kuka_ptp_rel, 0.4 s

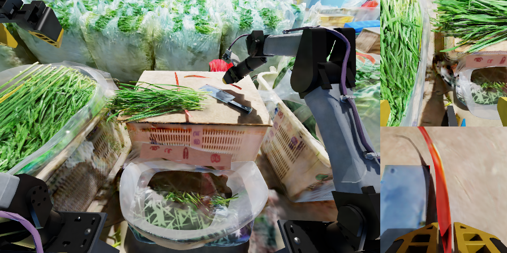R joints 7 152 136 -41 -31 -34, 608 -144 56, 40 56 -73, 78 -62 -5, 9. L joints 13 78 97 -83 7 12, 279 346 306, 45 -2 -89, -1 -100 2, 93. Camera -73 -1 404, 72 2 -69, 4 -100 0

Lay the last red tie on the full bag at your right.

R: PTP_REL {A1 -0.03, A2 -0.24, A3 -0.88, A4 0.71, A5 -0.06, A6 0.10}
R: GRIP(4.2)
